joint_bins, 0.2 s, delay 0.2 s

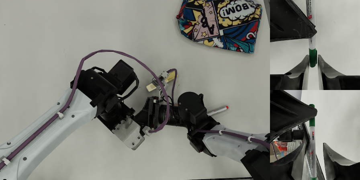R joints 33 104 29 54 -43 59, 228 14 85, 19 95 -24, 24 -28 -93, 32. L joints -41 108 86 -70 14 95, 254 68 89, -19 -17 -97, -69 72 1, 13. Camera 143 0 758, 27 -1 -96, -4 -100 -1

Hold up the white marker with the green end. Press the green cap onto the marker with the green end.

116 105 133 91 139 125 97 129 130 121 142 128 128 0
